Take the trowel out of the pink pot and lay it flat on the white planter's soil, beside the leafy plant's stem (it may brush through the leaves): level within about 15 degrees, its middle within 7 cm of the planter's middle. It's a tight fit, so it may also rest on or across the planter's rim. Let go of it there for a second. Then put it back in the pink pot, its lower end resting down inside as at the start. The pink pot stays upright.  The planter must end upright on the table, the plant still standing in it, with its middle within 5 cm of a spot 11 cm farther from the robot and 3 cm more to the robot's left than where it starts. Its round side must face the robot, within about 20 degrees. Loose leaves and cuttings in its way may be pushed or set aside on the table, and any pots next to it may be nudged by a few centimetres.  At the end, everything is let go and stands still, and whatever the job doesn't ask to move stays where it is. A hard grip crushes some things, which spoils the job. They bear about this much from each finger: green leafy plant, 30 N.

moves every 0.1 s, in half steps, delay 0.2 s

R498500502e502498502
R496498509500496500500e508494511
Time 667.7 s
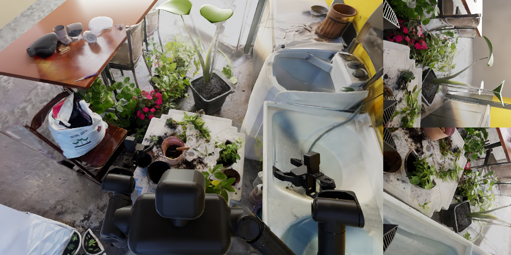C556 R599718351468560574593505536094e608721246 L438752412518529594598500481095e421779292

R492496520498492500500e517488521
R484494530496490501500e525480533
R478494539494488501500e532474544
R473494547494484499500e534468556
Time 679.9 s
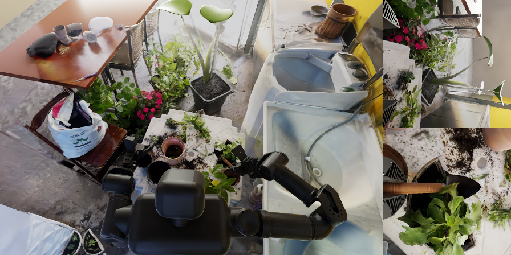C556 R561784374471588538579499561015e622705289 L438752412518529594598500481095e421779292

R500510500
R502508502
R502508502
R500508502
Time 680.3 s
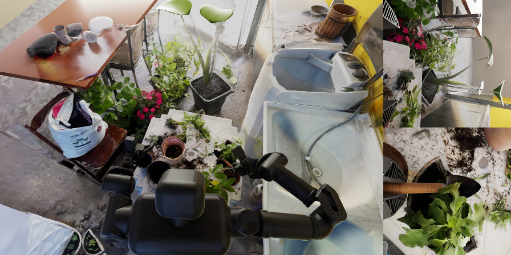C556 R561786374471588538579500561015e622705289 L438752412518529594598500481095e421779292

R500510500
R500508500
R500506500500502500524
R502502502500502500524
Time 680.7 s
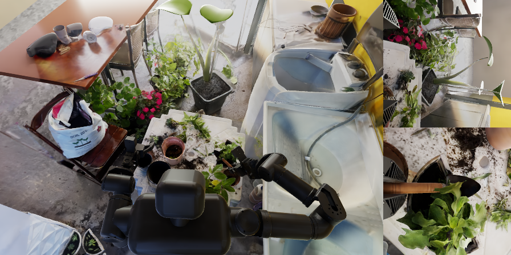C556 R561787374471588538579500561015e622705289 L438752412518529594598500481095e421779292

R500502500500500500520
R500502500500500500508
hold
hold
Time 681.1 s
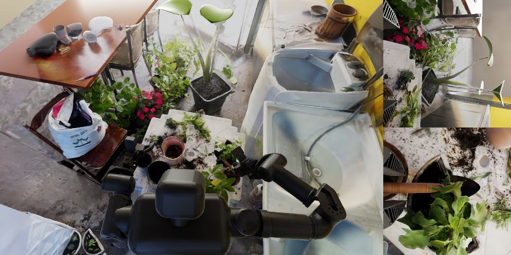C556 R561787374471588539579499561037e622705289 L438752412518529594598500481095e421779292

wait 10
R500504500
R500510500
R502508500500500500463
R502504500500500500463
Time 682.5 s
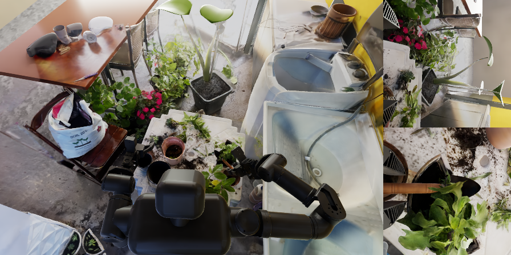C556 R561788374471587539579499561037e622705290 L438752412518529594598500481095e421779292

R502500502500500500473
R502500500500500500486
R502500500500500500486
R502500500500500500486
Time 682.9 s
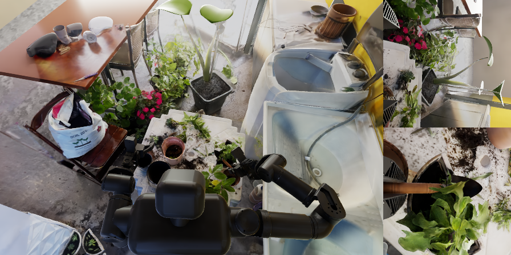C556 R561789374470587539579500561016e622705290 L438752412518529594598500481095e421779292

R502480500
R500460500
R497420507
R499394506
R491398516506500499490
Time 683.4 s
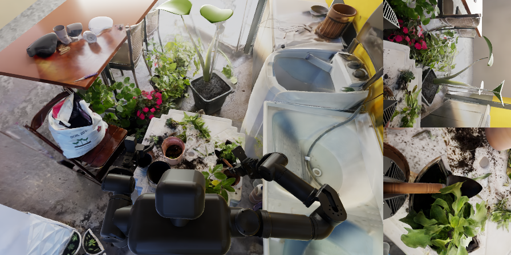C556 R561782373470588536579502561016e622704290 L438752412518529594598500481095e421779292

R480420521
R485458515
R498484511
R502498502
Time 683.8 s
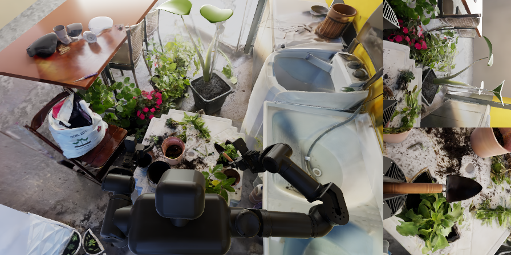C556 R558766375470588538579500561016e622702292 L438752412518529594598500481095e421779292

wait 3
R497498505e499498506
R490498510498496500490e499492523
R480496521496492499490e493486546
R469498529493488497490e488478568
R456498536491486496490e481472586
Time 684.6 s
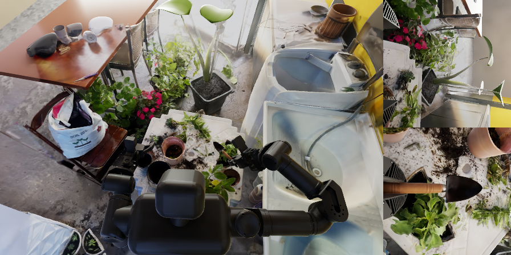C556 R556766377470588536578500563016e621700298 L438752412518529594598500481095e421779292

R447498540491484494490e470466598
R440496543490484492490e459462605
R431496541488482492490e445458608
R423496543490482490490e431458609
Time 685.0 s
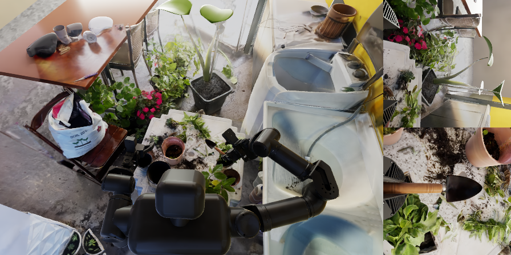C556 R545765385470592526570503571016e615694316 L438752412518529594598500481095e421779292

R416496538489482488490e418456605
R411496535491482486490e406458597
R410498529491484486490e400460586
R410500521493486487490e397464573
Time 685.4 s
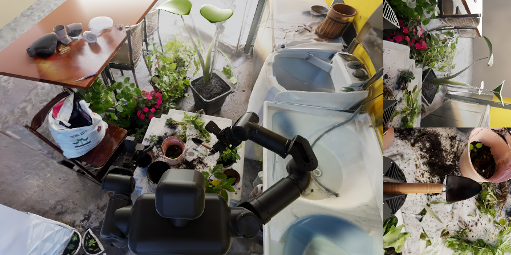C556 R528764393475596515560503580016e599685337 L438752412518529594598500481095e421779292

R415500516495486487490e398468558
R422500510496486489490e401474545
R429500505498490488490e411478535
R443502502498492490490e425484524
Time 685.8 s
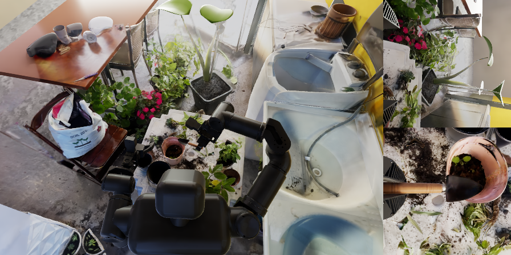C556 R510764396482598508551502586016e579679350 L438752412518529594598500481095e421779292

R458502503499494494490e444490516
R478502503e467494509
R492502500e486498503
hold
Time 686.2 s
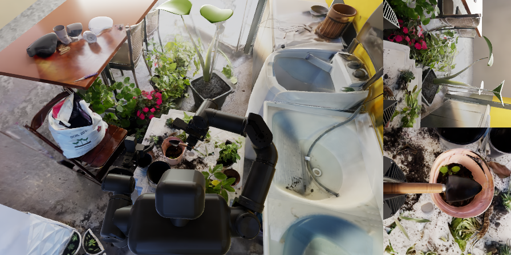C556 R501765396486599507547501588016e567676354 L438752412518529594598500481095e421779292

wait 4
R499510506498496492490
R498520511496492489490
R495522505494492491490
R497524507494494491490
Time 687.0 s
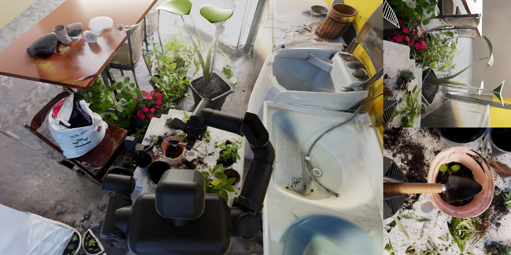C556 R500766397490599505544499590016e562676355 L438752412518529594598500481095e421779292

R498526509496494489490e450496506
R498528509495492487490e446494505
R501522512496494489490
R498522511496494491490
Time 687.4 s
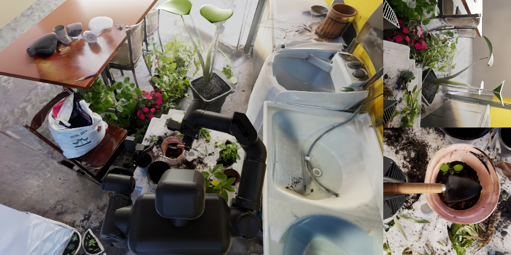C556 R499771399498600502540499592016e554677357 L438752412518529594598500481095e421779292

R498526511496494489490
R495528507494494489490
R497522505496496493490
R499518504499498494490
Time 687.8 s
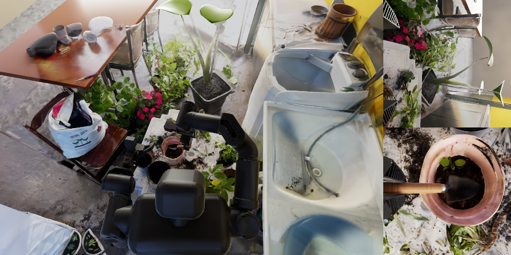C556 R498776401505600498535500594016e545679358 L438752412518529594598500481095e421779292

R498516502
R500516500498498498490
R502514500
R500514498
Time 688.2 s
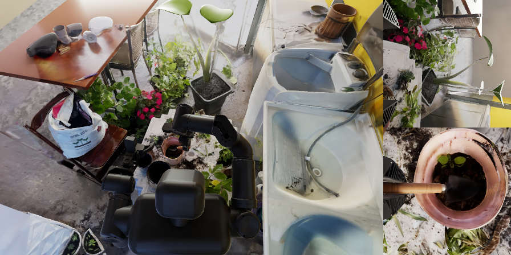C556 R498779402508600498534499594016e541681359 L438752412518529594598500481095e421779292

R500510498500500500519
R500506498500500498519
R502502498498500498516
R497500496498500500507
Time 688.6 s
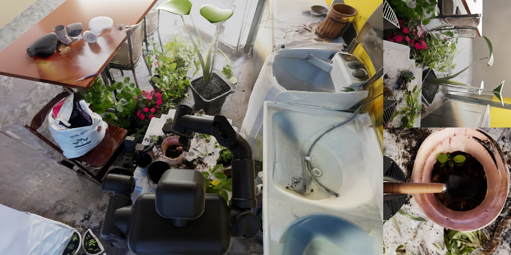C556 R498781402508600498534499594027e541682359 L438752412518529594598500481095e421779292

hold
hold
hold
hold
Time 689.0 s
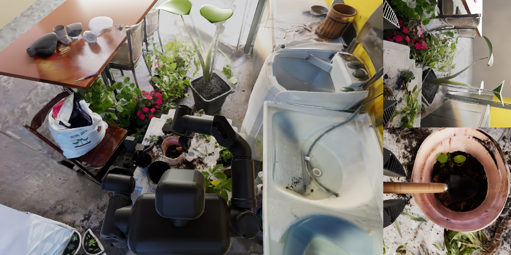C556 R498781402508600498534499594033e540682359 L438752412518529594598500481095e421779292

R502484500
R502466500
R505448503503502504500
R507440505503504505500
R511450506503508505500
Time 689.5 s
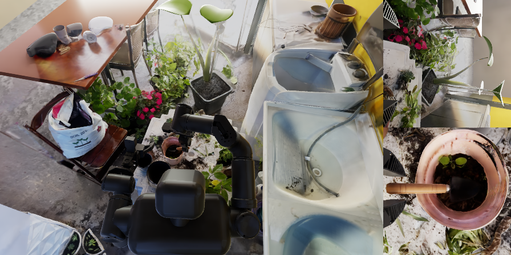C556 R498775402507600497534500594033e542679358 L438752412518529594598500481095e421779292

R511462504504508507500
R509480502501504504500
R502492502
hold
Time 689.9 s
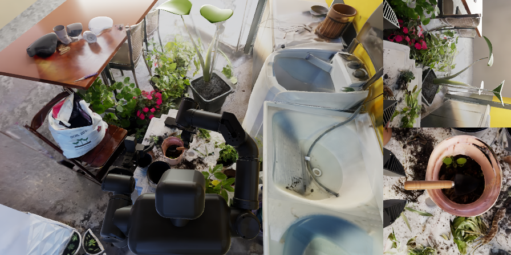C556 R501767403503600499539500592033e546675357 L438752412518529594598500481095e421779292

hold
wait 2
R511500504504508501500
R520500506507516503500
R526500509505522503500
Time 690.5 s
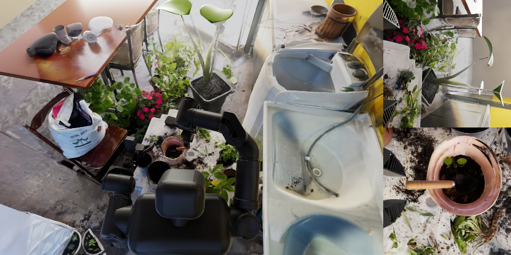C556 R501767403503600500540499592033e548675357 L438752412518529594598500481095e421779292

R526500509505522503500
R529500510507522503500e523486493
R520500508504516501500e512482491
R527500511506516499500
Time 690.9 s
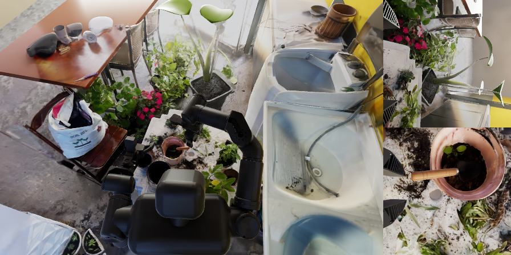C556 R506767404501600503554497584033e552675357 L438752412518529594598500481095e421779292

R526502509507520503500
R533500511507522503500
R524500505504516501500
R522500506504516501500
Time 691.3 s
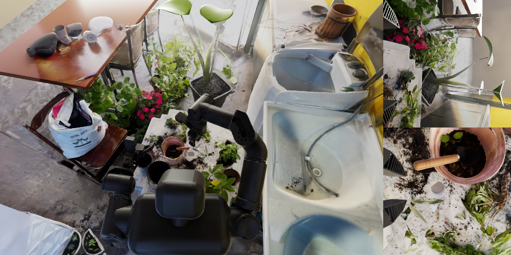C556 R511767406501600507565494576033e556673355 L438752412518529594598500481095e421779292

R526502507504520501500
R533502509506522501500
R524502507504516501500
R524502505504516501500
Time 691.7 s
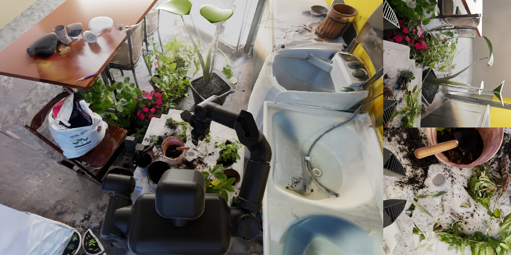C556 R515768408501599511575492566033e561672354 L438752412518529594598500481095e421779292

R526502507507520503500
R532502508507522503500
R523500503504516501500
R521500504504516501500
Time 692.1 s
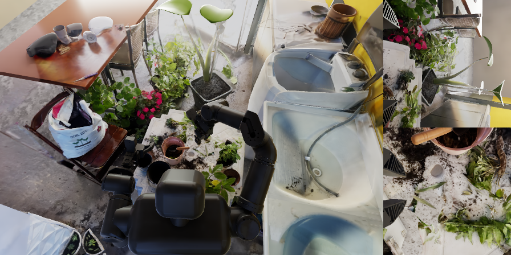C556 R520768409501599515584491554033e566671352 L438752412518529594598500481095e421779292

R524502507504520501500e529506492
R532504508506522501500e535506491
R519504502505514503500
R520502500502514502500
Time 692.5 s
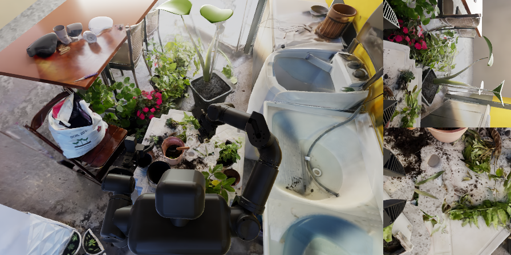C556 R525768411502598519590490542033e571671351 L438752412518529594598500481095e421779292

R526500505504520501500
R530502508506524501500
R521502504504516501500
R521502502504514501500
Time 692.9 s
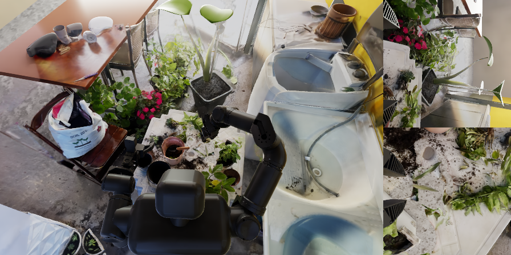C556 R530768412504597522595490529033e576671349 L438752412518529594598500481095e421779292

R526500505505520503500
R530502506505522503500
R521502504504516501500
R521502502504516501500
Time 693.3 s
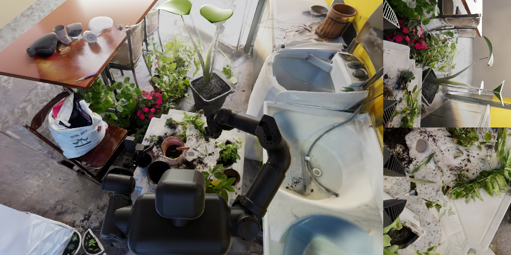C556 R535768414505597525598491516033e580671347 L438752412518529594598500481095e421779292

R526502505504520501500
R530502506507522503500e534520489
R521502502504516501500e531520491
R516506499503516504500
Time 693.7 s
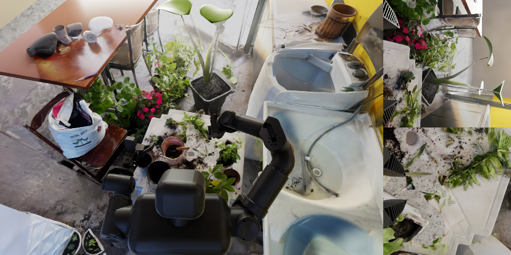C556 R540768416508595528600491502033e584672345 L438752412518529594598500481095e421779292

R519504504505518503500
R528506504505522503500
R521508502502516502500
R520510500502514502500e523526493
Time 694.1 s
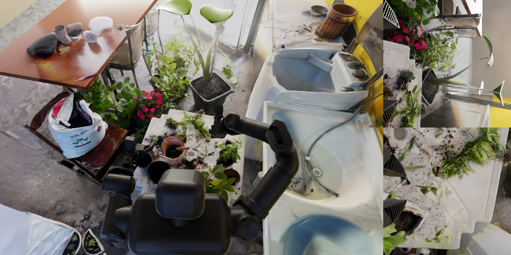C556 R544769417510595531599493488033e589675343 L438752412518529594598500481095e421779292

R525512501504518501500e529532492
R525514501505520503500
R517510503505516503500
R516512501502514502500
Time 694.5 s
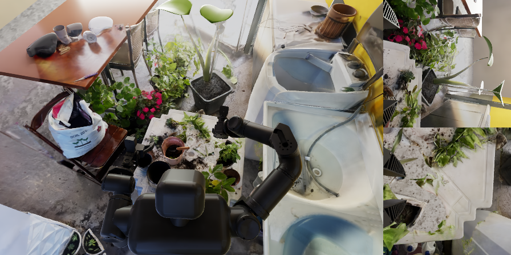C556 R549771418513594532597495475033e593679341 L438752412518529594598500481095e421779292

R518516498502512502500
R518518498502512502500e518530496
R516518499502510500500e518532496
R508516498500508502500
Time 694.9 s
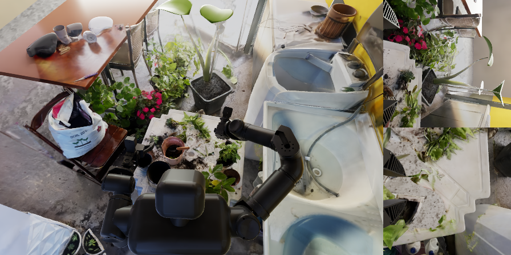C556 R553773419516593534594496466033e595682340 L438752412518529594598500481095e421779292

R508512498500508502500
R510510500502508502500
R510512498502506502500
R507510496
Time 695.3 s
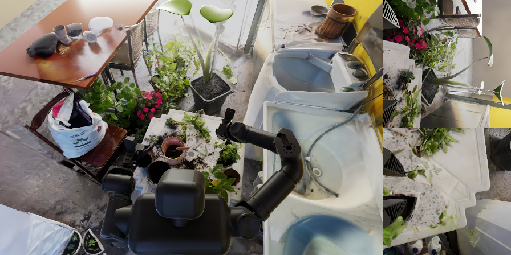C556 R555775420517592534592498461033e597685340 L438752412518529594598500481095e421779292

R505510497498504500500e510522498
R504508497e510524498
R504508499500504502500
R506506501
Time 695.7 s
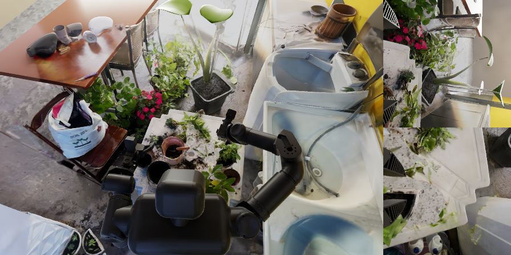C556 R556777419517592534591498459033e598688340 L438752412518529594598500481095e421779292

R506508499502504500500
R504508499
R505510495500504500500
R505510497
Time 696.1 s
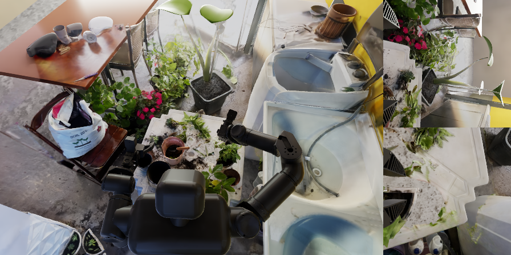C556 R557778420518592535590499457033e599689340 L438752412518529594598500481095e421779292

R505510497500504500500
R506510499e507518496
R505510497500504502500e509520496
R505510497
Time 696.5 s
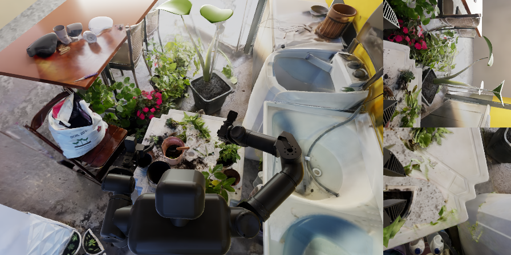C556 R558779420519592535589499454033e599691339 L438752412518529594598500481095e421779292

R504504499
hold
hold
hold
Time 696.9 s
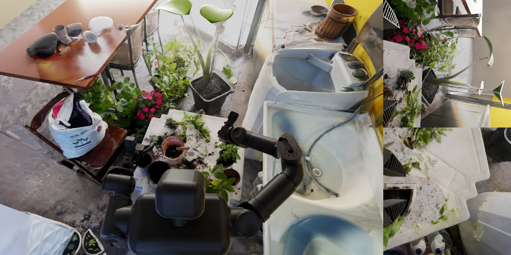C556 R559781419519592535588500453033e600693339 L438752412518529594598500481095e421779292

hold
R500512500
R498524500
R498524500
R498524498
R498528500
R500522498
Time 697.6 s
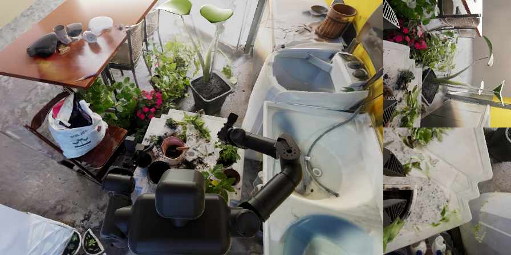C556 R558785420518592535588500453033e600694340 L438752412518529594598500481095e421779292

R502514498
R500510502
R500514500
R500514500
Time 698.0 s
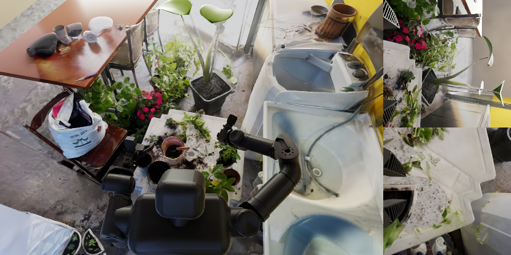C556 R558788420518592535588500453033e599696341 L438752412518529594598500481095e421779292

R500514500
R500514500
R500508500498500500467
R502504500498500500467
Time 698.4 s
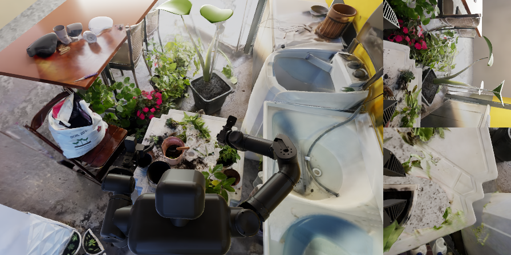C556 R558791420518592535588500453033e599697341 L438752412518529594598500481095e421779292

R500502498500500500477
R499504496500500500490
R499504496498500500490
R499504496498500500490
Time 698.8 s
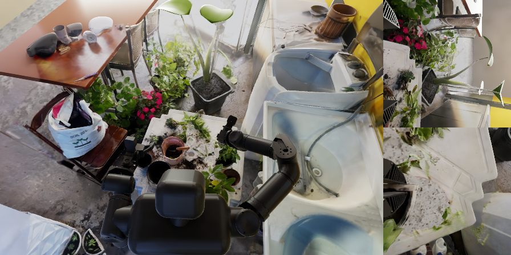C556 R559790420518592535588500453011e599697341 L438752412518529594598500481095e421779292

R499496496
R502486498500504500490
R505484503500510500490
R507482515500514500490
